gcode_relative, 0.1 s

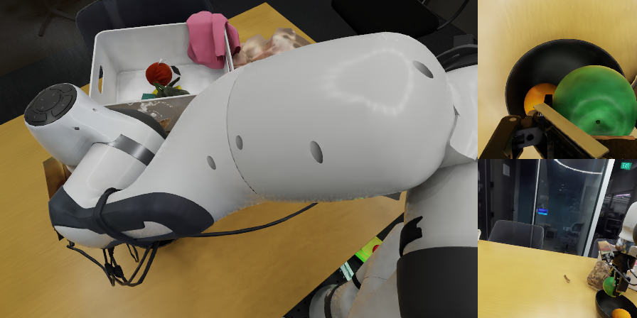R 469 208 128, 1 -3 -100, 95 -30 2, 74. Camera 127 204 763, 37 -32 -87, -66 -75 0

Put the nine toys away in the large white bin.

G91 G1 X7.3 Y-11.7 Z9.2 A0.0 B0.1 C-0.3 S33.5
